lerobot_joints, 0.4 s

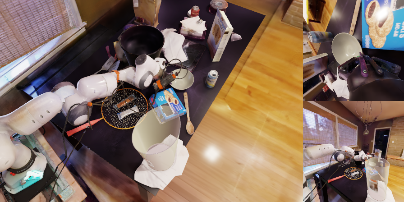R joints -9 77 4 -42 -25 150 -56, 904 -134 59, 50 -23 -84, -76 35 -55, 4. Camera 236 -654 1174, 37 38 -85, 72 -69 0
{"j1.pos": -9.2, "j2.pos": 77.3, "j3.pos": 3.7, "j4.pos": -42.3, "j5.pos": -24.6, "j6.pos": 150.3, "j7.pos": -56.0, "grip.pos": 4}

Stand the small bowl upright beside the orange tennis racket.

{"j1.pos": -10.3, "j2.pos": 62.9, "j3.pos": 4.0, "j4.pos": -60.0, "j5.pos": -25.6, "j6.pos": 153.2, "j7.pos": -55.4, "grip.pos": 0}
